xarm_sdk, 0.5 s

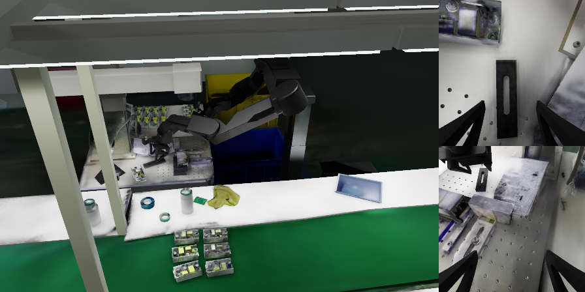R 406 -187 102, 76 28 -58, 35 -94 1, 80. L 619 -3 44, 43 7 -90, 39 -91 12, 62. Camera 455 1631 1210, -9 -82 -56, -99 10 0
right.set_servo_cartesian([406.4, -186.7, 102.3, 179.2, -54.5, 21.3])
right.set_gripper_position(678)
left.set_servo_cartesian([618.7, -3.0, 43.9, 172.6, -24.8, 26.1])
left.set_gripper_position(528)

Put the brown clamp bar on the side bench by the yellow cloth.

right.set_servo_cartesian([406.3, -186.5, 102.2, 179.3, -54.5, 21.2])
right.set_gripper_position(684)
left.set_servo_cartesian([622.7, 1.9, 17.5, 173.3, -24.1, 26.7])
left.set_gripper_position(536)
